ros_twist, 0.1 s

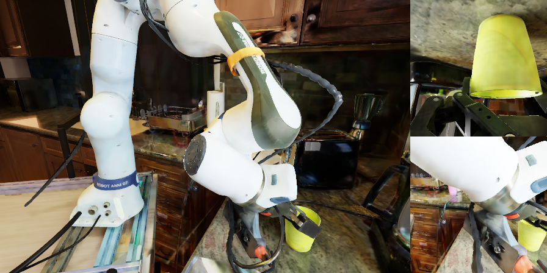R 478 -268 73, 78 10 -61, -13 99 -1, 76. Camera 173 -624 422, 16 93 -32, 99 -17 0

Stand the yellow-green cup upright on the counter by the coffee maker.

twist: {linear: {x: 0.000, y: 0.000, z: 0.000}, angular: {x: 0.00, y: 0.00, z: 0.00}}
gripper: {position: 0.088}
